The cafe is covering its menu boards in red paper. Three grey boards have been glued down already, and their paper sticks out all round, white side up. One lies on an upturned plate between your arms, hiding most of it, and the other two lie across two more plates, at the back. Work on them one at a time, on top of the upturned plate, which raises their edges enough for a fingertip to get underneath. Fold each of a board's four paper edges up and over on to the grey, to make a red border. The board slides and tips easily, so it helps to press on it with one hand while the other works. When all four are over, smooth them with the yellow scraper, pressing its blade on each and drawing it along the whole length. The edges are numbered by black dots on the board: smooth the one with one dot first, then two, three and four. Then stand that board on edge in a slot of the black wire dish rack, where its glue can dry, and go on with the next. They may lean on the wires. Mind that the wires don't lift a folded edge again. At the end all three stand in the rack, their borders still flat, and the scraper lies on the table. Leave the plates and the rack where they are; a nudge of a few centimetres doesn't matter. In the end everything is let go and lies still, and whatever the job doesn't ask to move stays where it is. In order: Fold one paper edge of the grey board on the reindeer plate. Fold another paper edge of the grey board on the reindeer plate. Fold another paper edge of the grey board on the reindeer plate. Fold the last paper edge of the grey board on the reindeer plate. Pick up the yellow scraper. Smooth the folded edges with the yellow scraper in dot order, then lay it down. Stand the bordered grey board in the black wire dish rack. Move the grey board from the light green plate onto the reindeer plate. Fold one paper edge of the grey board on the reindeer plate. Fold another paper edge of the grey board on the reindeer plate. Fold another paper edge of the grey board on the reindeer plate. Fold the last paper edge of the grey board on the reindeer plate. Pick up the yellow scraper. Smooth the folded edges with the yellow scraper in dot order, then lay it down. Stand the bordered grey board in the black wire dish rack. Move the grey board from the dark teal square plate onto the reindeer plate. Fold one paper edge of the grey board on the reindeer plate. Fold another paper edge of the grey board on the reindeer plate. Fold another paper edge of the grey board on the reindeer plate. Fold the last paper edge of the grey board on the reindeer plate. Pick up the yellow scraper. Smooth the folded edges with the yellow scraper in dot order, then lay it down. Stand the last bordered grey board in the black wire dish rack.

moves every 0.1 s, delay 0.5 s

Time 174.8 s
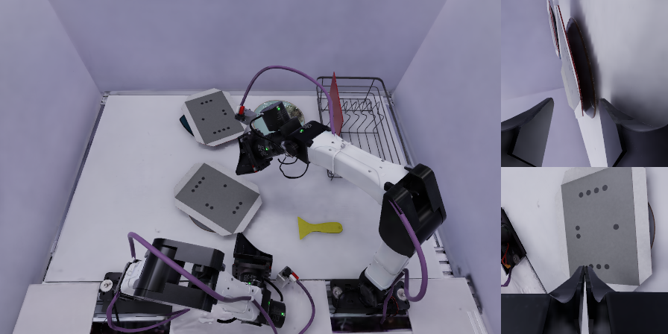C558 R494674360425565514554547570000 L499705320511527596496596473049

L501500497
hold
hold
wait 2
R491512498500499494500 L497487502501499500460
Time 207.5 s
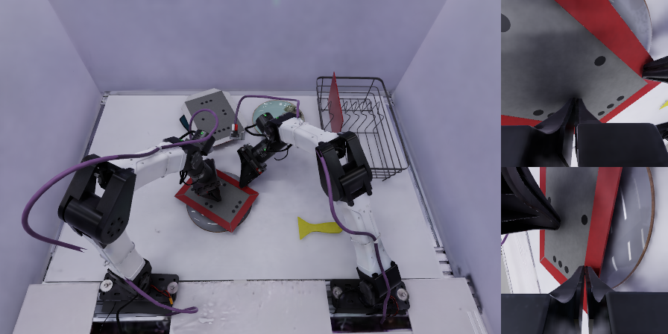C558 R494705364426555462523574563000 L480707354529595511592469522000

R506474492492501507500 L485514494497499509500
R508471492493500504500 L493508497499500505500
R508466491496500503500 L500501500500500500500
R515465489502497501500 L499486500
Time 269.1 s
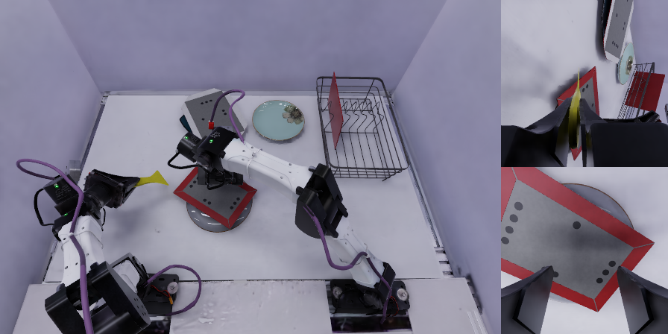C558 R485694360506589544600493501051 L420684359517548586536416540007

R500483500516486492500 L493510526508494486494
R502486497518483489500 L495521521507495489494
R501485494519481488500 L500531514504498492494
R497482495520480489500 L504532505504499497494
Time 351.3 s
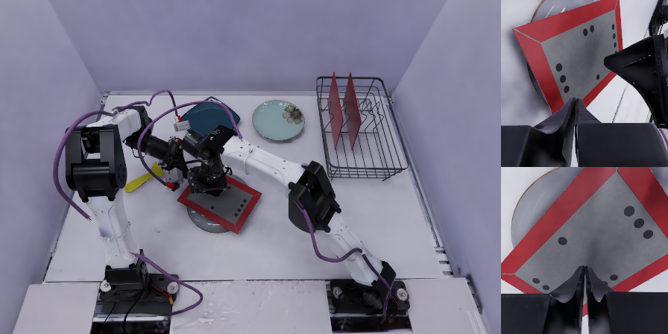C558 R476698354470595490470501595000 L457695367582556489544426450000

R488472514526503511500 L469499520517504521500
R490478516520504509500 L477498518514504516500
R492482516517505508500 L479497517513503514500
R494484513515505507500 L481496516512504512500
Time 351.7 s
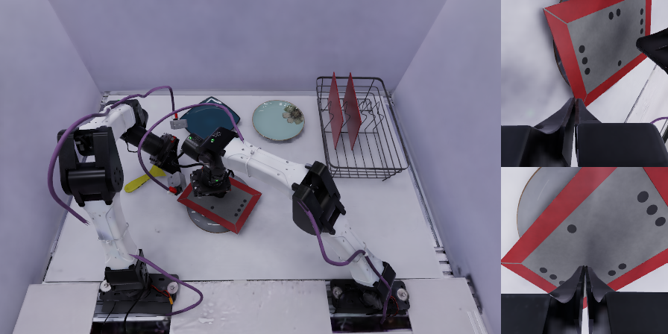C558 R481699351476597493469499595000 L450697369571570492555438444000

R496483509514505507500 L482494516513504512500
R495479507514504507500 L482493516513504511500
R493476507514504508500 L483493516513504511500
R494477508514504508500 L483493516513503511500
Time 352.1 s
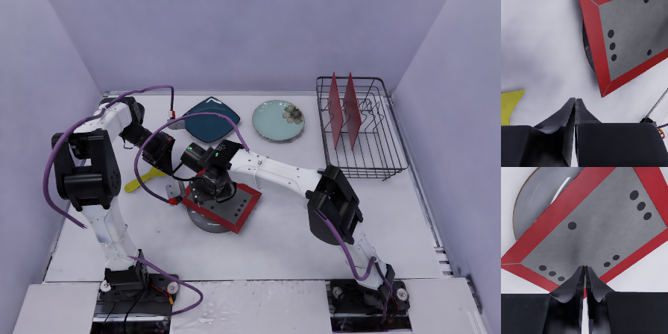C558 R479696351471595510467480592000 L443698371557582496563453438000

R496479508513504508500 L485494515512503510500
R496480508510504507500 L488494513510503508500
R496480508508504507500 L491494511509503506500
R495480508507504507500 L492495509508503505500
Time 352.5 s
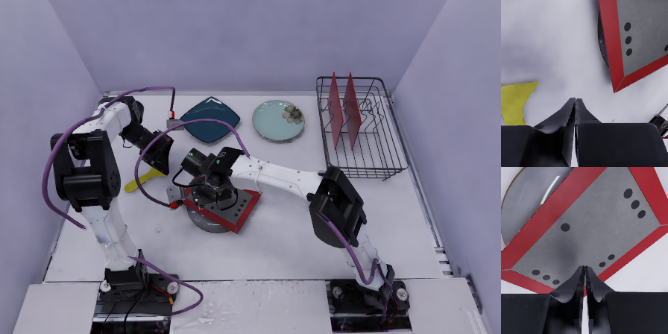C558 R479697351471594517467474591000 L440699372552586498565459436000

R496481507506504506500 L493494509508503504500
R497481506506504506500 L494494508507503504500
R498483505505503505500 L495494507506502503500
R498488502504502504500 L497496505504501502500
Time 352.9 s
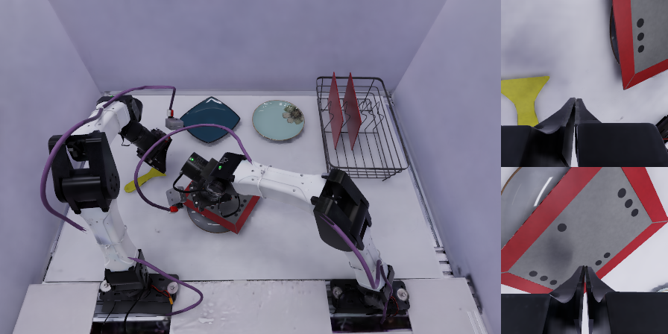C558 R479696351470592523468467589000 L437699374547588501566465434000

R499495501 L498499503
R500503500
R501506499
R501505500
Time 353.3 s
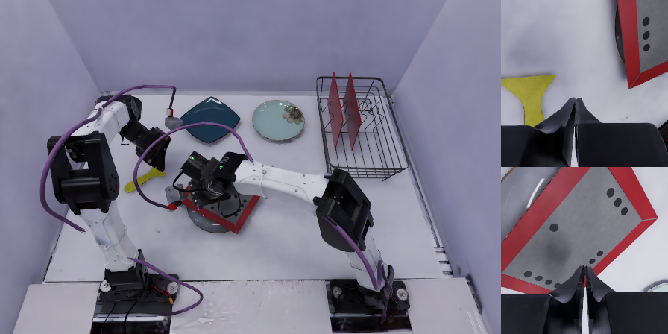C558 R478692353466590528471462588000 L436697375544590504566470431000

R501505500
R500504500
R500504500
R500504500
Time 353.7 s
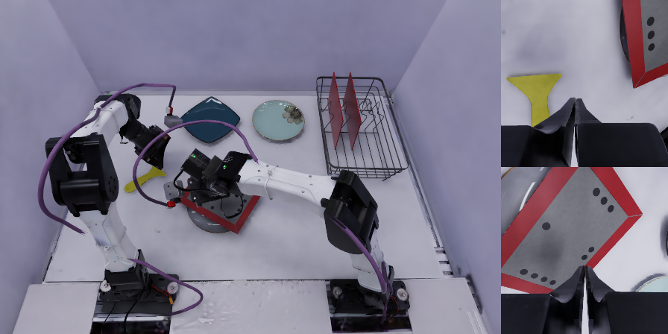C558 R478690353464588530473459587000 L435697376543590506566473430000

R500504500
R500504500
R500504500
R500503500
R500504500
R500503500
R500502500
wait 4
R500497500507500501540 L488501501503502506540
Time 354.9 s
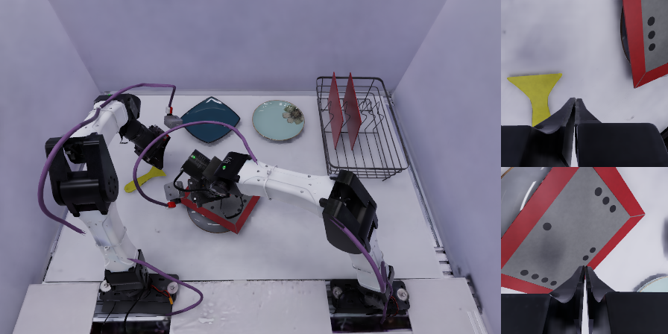C558 R478691353465589530473460588000 L435697376543590506566473430000

R500496500515500502540 L476502503507503513540
R500495500522501503540 L465505505511505519540
R499485500527501506522 L458504508515507524518
R493470506531501510518 L463508512515506520514
R491463511533501513510 L470514513512505516507
R492463513533502513500 L479521514509504511500
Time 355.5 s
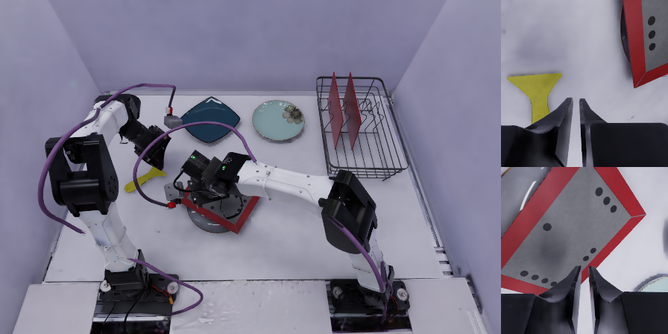C558 R478693353466589532473458587038 L434698375541591505566474430038

R494467513530503512500 L486524513507503508500
R495470511526503510500 L491522512505502505500
R495469511523503510500 L494520511504502504500
R496469509520503510500 L495519510503502503500
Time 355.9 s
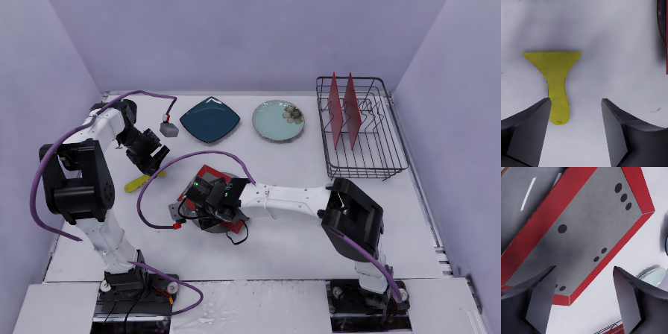C558 R480697350467582546470445578060 L426700374527595511566490426055

R497470507517502509500 L495520507502502503500
R498471506515502508500 L495520505501501503500
R499471505514502508500 L495518505
R500472504514502508500 L495517506
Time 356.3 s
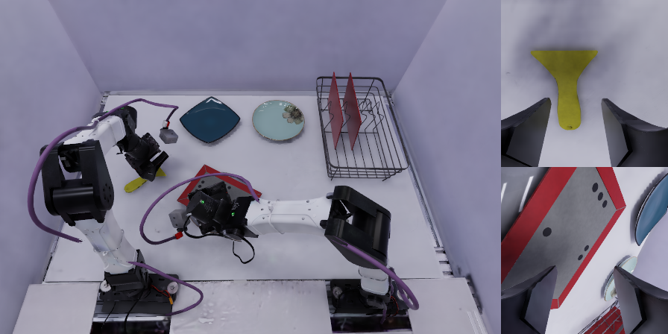C558 R479695351462567564473426561060 L422706376522596516566497425055

R500474502512502507500 L496515505
R500474502517502508500 L496513504
R500472502522503509500 L496511503
R501475502519503508500 L496509504
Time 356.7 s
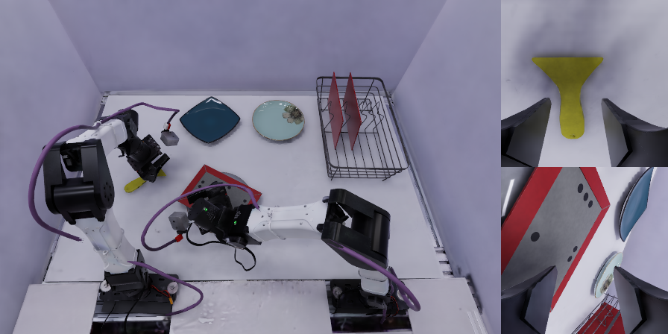C558 R478693352460558571475419553060 L422710376522596517565499424055

R501476502514503508500 L496509503
R500478504509503507500 L497508502
R502484503507503505500 L498504502
R504489502505503504500
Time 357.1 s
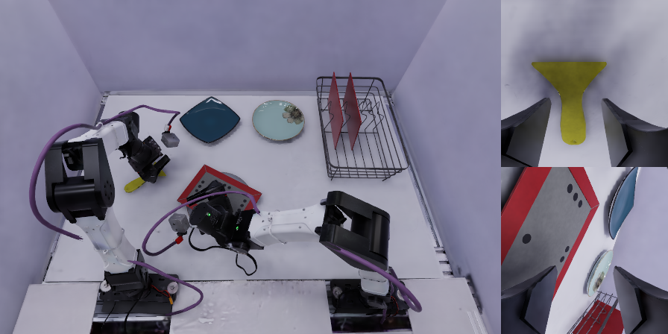C558 R478692352459551575476414545060 L422711377522596518565499424055

R504491501504502503500
R504493500503502503500
R502493500
R500492500
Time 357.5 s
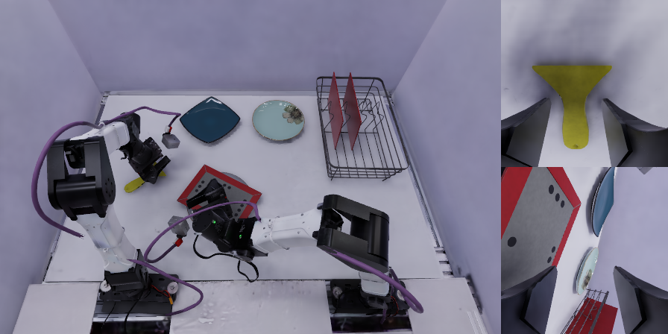C558 R477688352457540581480408535060 L421714377521596517565500424055

R499494500
R500495500
R500496500
R500496499
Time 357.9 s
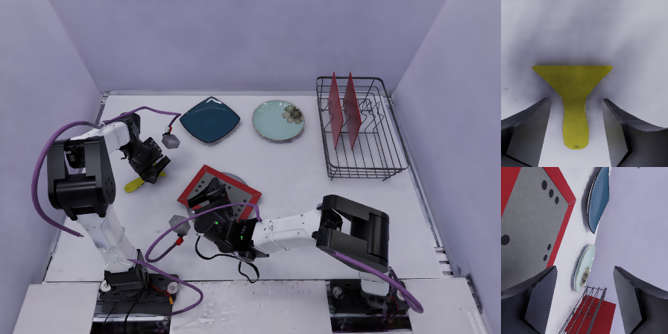C558 R478688353458537582482407533060 L421714377521596517565500424055

R500498499
hold
R500502500
R500503500
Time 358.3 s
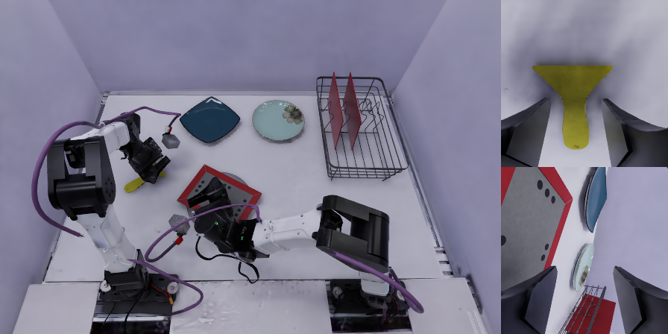C558 R478687353458536583484407532060 L421714377521596517565500424055

R500502500
R500503500
R500503500
R500502500
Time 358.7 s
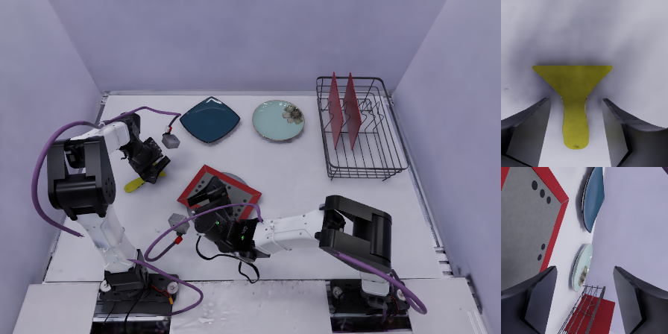C558 R478685353457535583484406532060 L421714377521596517565500424055

R500502500
R500502500
R500502500
R500502500
R500502500 L499500501500501501460
R500502500 L499500501500501501460
L500500501500501500460
L500500501500501500471
L500500501500501500471
L500500501500501500471
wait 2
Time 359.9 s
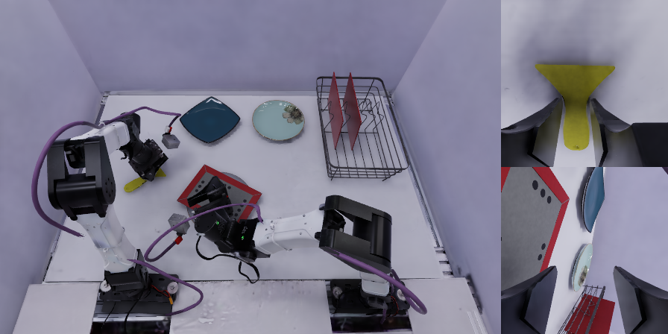C558 R478686353457535583484407532060 L421714377520596517565500424029

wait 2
L500485501
L500470501
L500455501
L501443501
L501452499
L502464495
L502476493
L502483494
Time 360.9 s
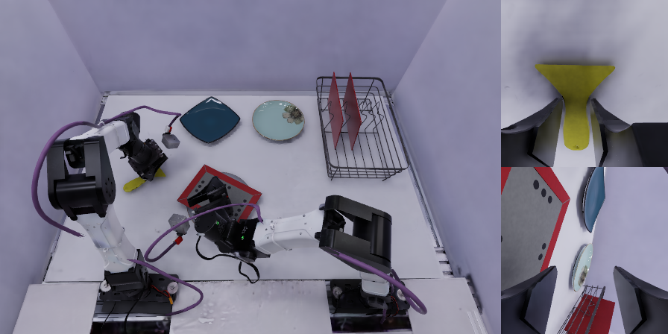C558 R478686353457536583484407532060 L421711378520597516564499423029

L501483498
L501483499
L515479498500495499490
L529477495498491499490
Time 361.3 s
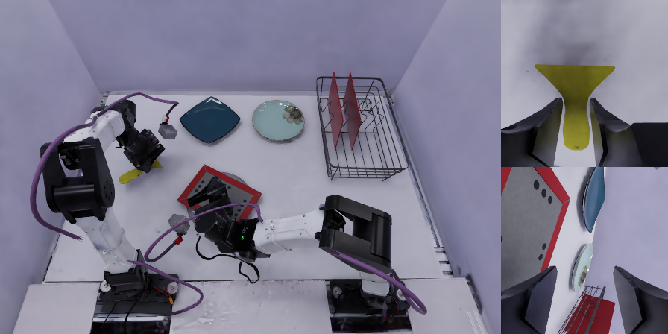C558 R478686353457536583484407532060 L421703378520597516564499423029

L530483494496490498490
L538491490492487498490
L539496487490483498490
L539497487489482498490
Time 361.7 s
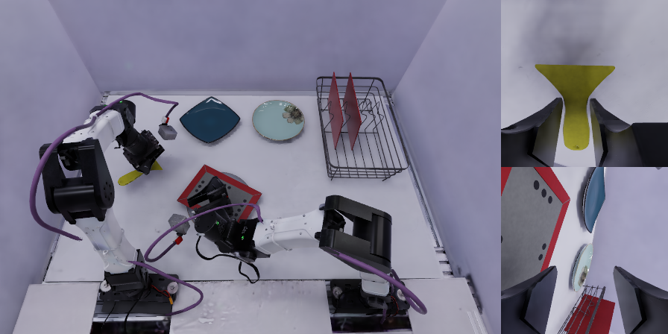C558 R478686353457536583484407532060 L421701377520597514564498423029

L543499487489481498490
L545500486488480498490
L542502486487480498490
L543504486486479498490
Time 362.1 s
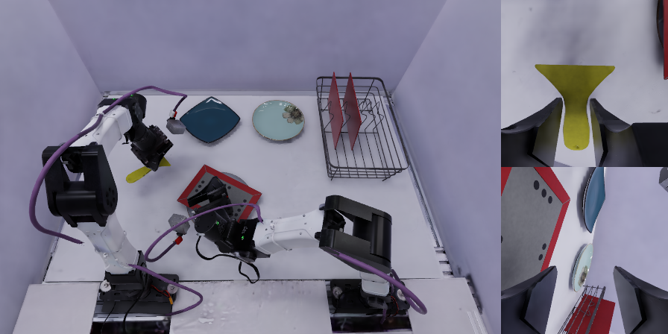C558 R478686353457536583484407532060 L430696376520597514568496427029

L544506486485479498490
L543508486485480498490
L545507485485480498490
L547506485485479498490
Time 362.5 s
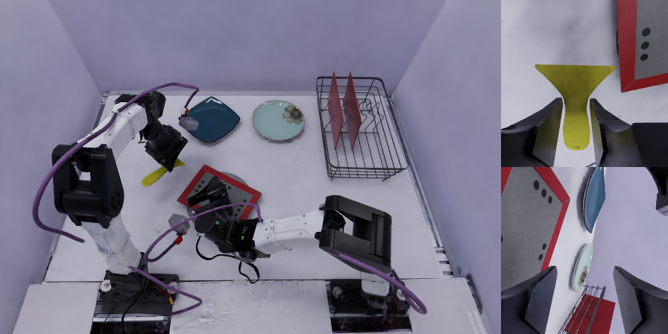C558 R478686353457536583484407532060 L445692373521597509578489438029

L545505486486480497490
L546504485486482497490
L544504485487484497490
L535504487489487498490
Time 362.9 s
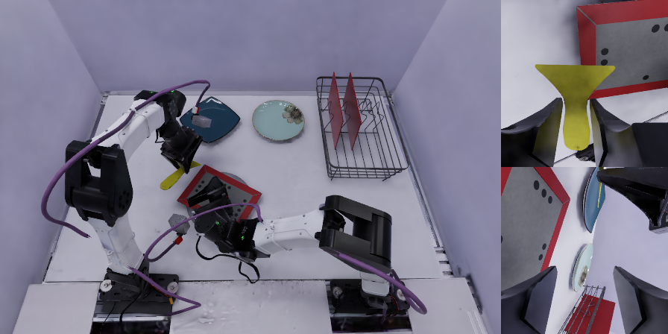C558 R478686353457536583484407532060 L455691370521598504585484450029

L532504488491491499490
L527504489493493499490
L526504491494495499490
L520507492494496499490
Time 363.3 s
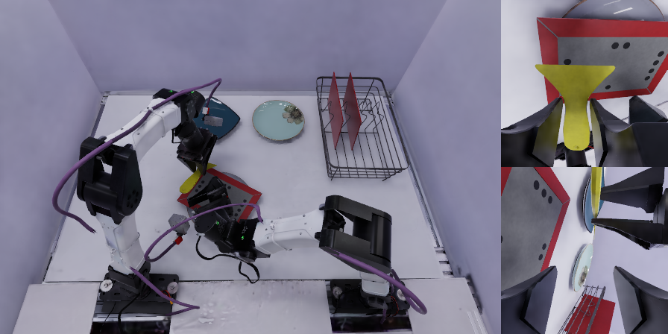C558 R478686353457536583484407532060 L468690368523597500591479463029

L518507494494496499490
L515508495495496500490
L516508495495497500490
L516507494495497500490
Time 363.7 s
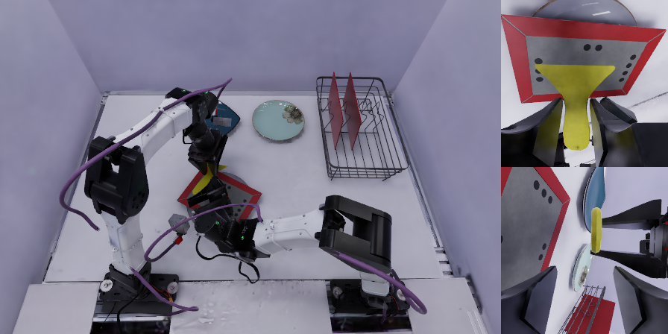C558 R478686353457536583484407532060 L476688365524597497592477470029

L516507495495497500490
L515508495495497500490
L513509496495498500490
L511509496495498500490
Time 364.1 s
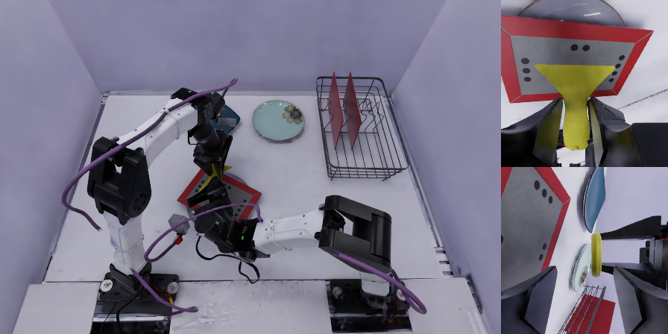C558 R478686353457536583484407532060 L480687364524597497593476471029

L508510497495498500490
L507510497495497500490
L507510497495498500490
L507510497495498500490
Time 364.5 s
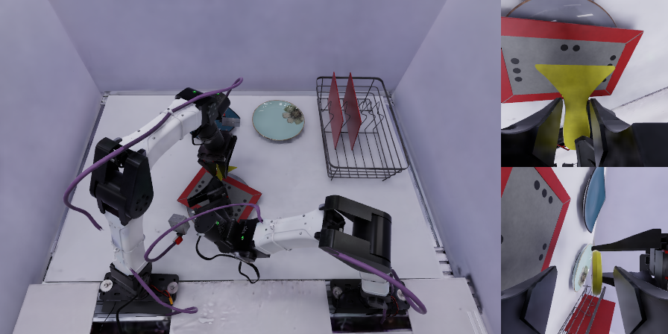C558 R478686353457536583484407532060 L483686363524597497593476471029

L506509497496498500490
L504505498
L502501499
hold
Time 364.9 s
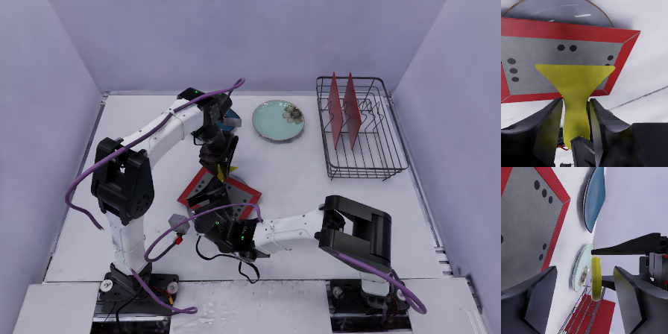C558 R478686353457536583484407532060 L484686363524597497593476472029

hold
hold
hold
R500500500500500500460
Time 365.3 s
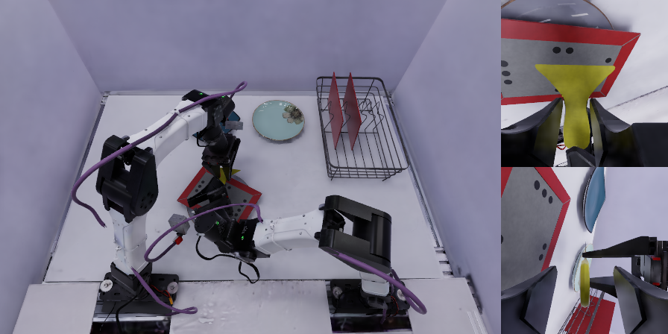C558 R478686353457536583484407532060 L485689362524597493593475474029

R500500500500500500460
R500500500500500500460
R500500500500500500478
R500500500500500500483
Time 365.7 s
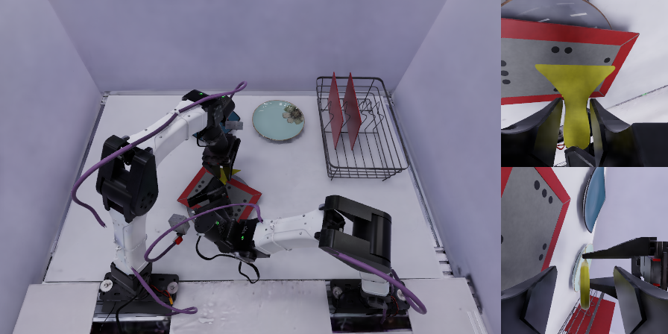C558 R478686353457536583484407532060 L485689362524597493593475475029

R500500500500500500494
R500500500500500500494
R500500500500500500494
hold
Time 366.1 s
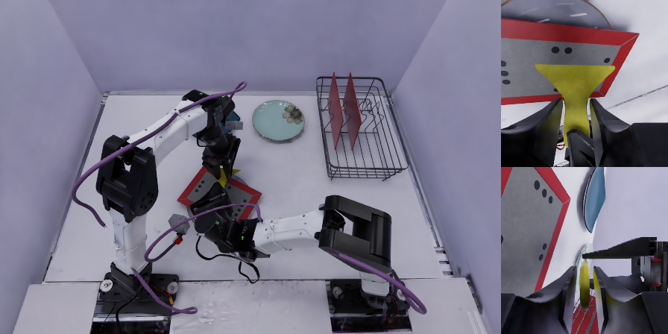C558 R478686353457536583484407532007 L485689362525597493593475475029

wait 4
L500499500500500500540
L500499500500500500540
L500499500500500500540
L500499500500500500510
L500499500500500500506
hold
hold
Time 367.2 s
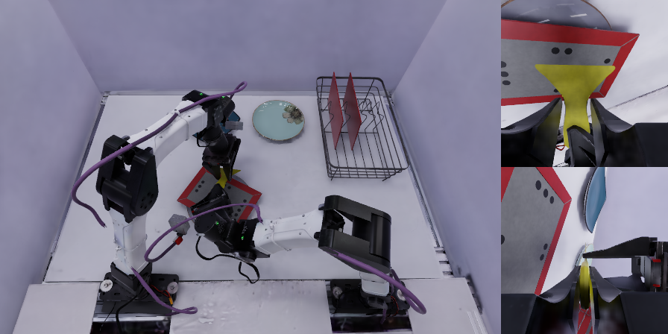C558 R478686353457536583484407532007 L485689362525597493593475475048

hold
hold
L499485504
L497471508
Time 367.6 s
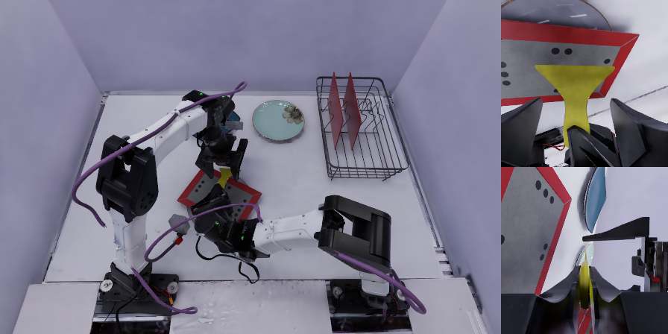C558 R478686353457536583484407532007 L485689362525597493593474475074

L497464510
R502494489497502507494 L495468507501500502500
R503489478494504515494 L490479502500499505500
R505484469491506521494 L488498497504495510500
R508479465490508525494 L487508497510492512500
R513479468489510526494 L488518495505488515500
R517485472488512525494 L492518496501485514500
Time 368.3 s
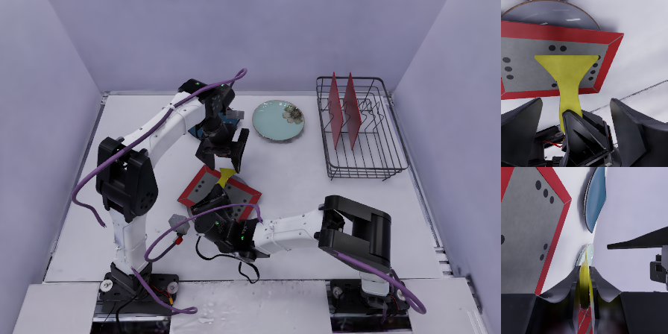C558 R478686353457536583484407533007 L487677366528596500592473473074

R518491477488513524494 L495523498494485513500
R517494479487513523494 L493535492486485513500
R516495483487512523494 L492546488483488513500
R515495486487512523494 L491552484482491512500
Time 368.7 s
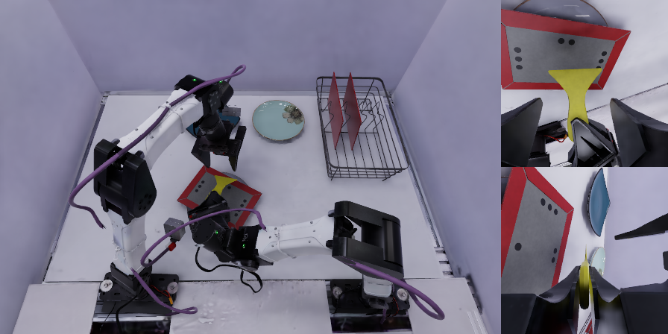C558 R476680343451533581507409541007 L483679363518598501596483477074

R513494489487512523494 L492549486487494509500
R512495491487513523494 L495546492493496506500
R510497494487513523494 L499538498495497504500
R508495495487513523494 L501533501496497504500
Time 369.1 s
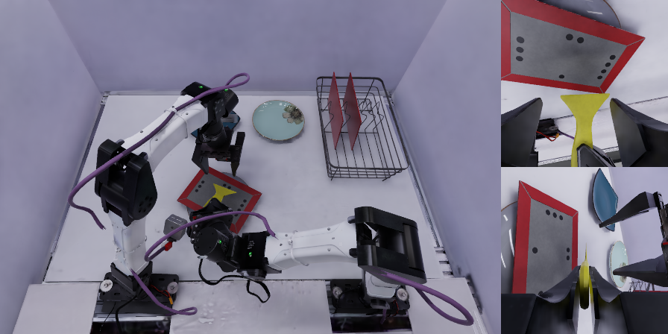C558 R478676336451532581532420551007 L483685362510599497599490489074

R505493497487513524494 L501530502495498504500
R504491499487513525494 L500529500494498505500
R502489501487513526494 L498528499493498505500
R502489503487514526494 L498528499493498506500
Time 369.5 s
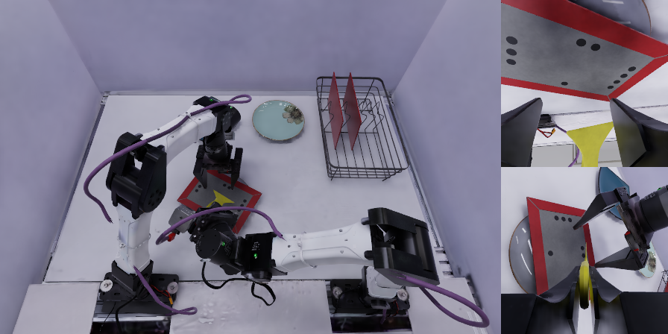C558 R479674334452532582553437556007 L481697357504599486600495493074

R501490504487514526494 L498529505497499505500
R501491506487514526494 L499530510502499504500
R501493508486515526494 L499532516506500504500
R501495509486515526494 L500539521508500504500
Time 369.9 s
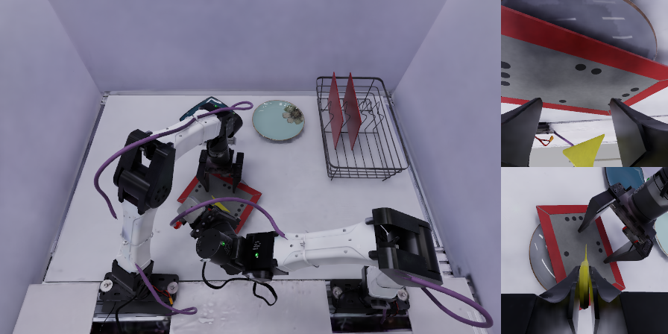C558 R479675332453533582570458558007 L481704359502598483600497494074

R499495509486514526494 L500539520508500504500
R498498509486514525494 L500539520508500504500
R497501510486513524494 L500538520508500504500
R495503510485513524494 L499539521508500504500
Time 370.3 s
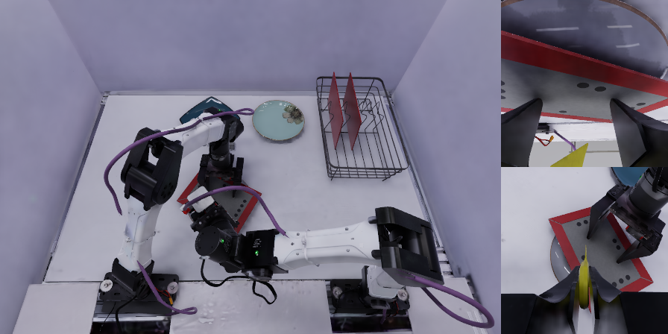C558 R477675332454533582583483553007 L481708358500598479600499494074

R493507512485512523494 L499538520508500504500
R492511513484512522494 L499538521508500504500
R491515515484511522494 L500538520508500504500
R490516516484511522494 L499539521508500504500
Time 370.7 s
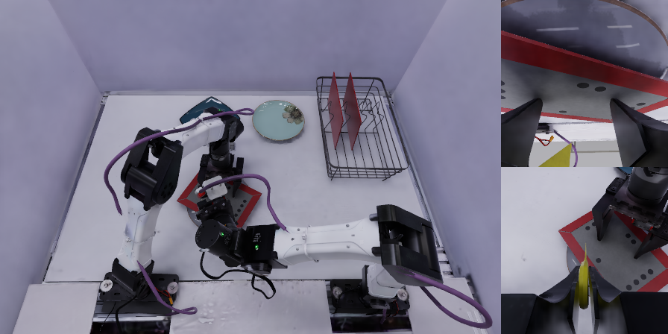C558 R476674334457534584590511542007 L481708358500598479600499494074

R489516518484511522494 L499539520508500504500
R486513519484511523494 L499538520508500504500
R485511521484511524494 L500538520508500504500
R485511522484511524494 L499538521508500504500
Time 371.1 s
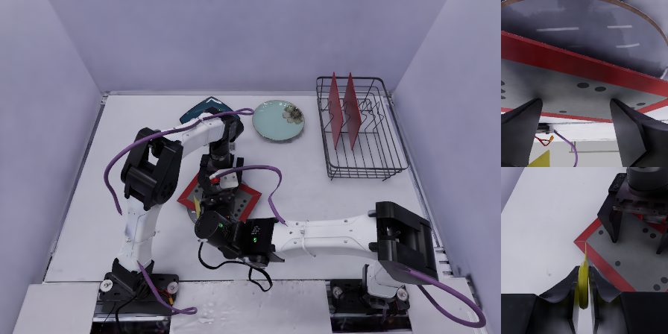C558 R473674338458535584588538528007 L481708358500598479600499494074

R486516520486510522494 L499538521508500504500
R488519517489508518494 L499539520508500504500
R491517511492506513494 L500539520508500504500
R494515507495503508494 L500538520508500504500
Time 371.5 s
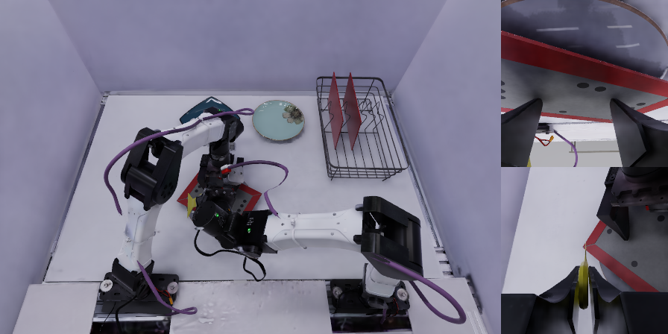C558 R470678342460539583582555514007 L481708358500598479600499494074

R497513505497502505494 L499538521508500504500
R499513505499501503494 L499539521508500504500
R501517504 L499538521508500504500
R503520504 L500538520508500504500
